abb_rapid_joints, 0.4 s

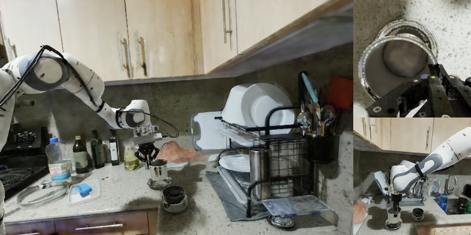R joints 14 18 -1 -111 -2 131 -47, 611 136 119, 5 -2 -100, -86 50 -5, 8. Camera 80 -650 467, 69 72 -11, 71 -70 -7
MoveAbsJ [13.9,18.5,-0.7,-111.0,-1.8,130.9,-46.6], vmax, fine, tool0;
g_MoveTo 8.4;

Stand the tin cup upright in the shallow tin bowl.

MoveAbsJ [14.0,19.3,-0.7,-111.0,-1.9,131.7,-46.5], vmax, fine, tool0;
g_MoveTo 0.0;
